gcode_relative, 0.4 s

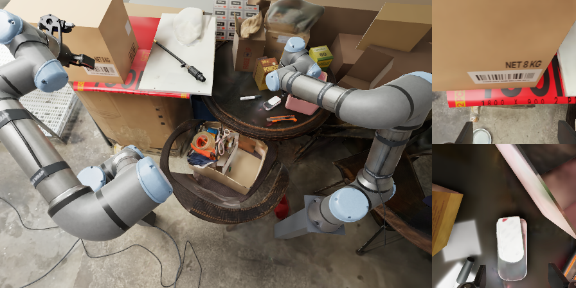R 599 -268 99, 0 0 -100, -77 -64 0, 69. L 368 534 438, 48 1 -88, -1 -100 -2, 88. Camera -222 11 1081, 44 2 -90, 8 -100 2

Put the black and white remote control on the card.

T1 G91 G1 X-0.3 Y0.1 Z1.0 A0.0 B0.0 C0.0 S69.3
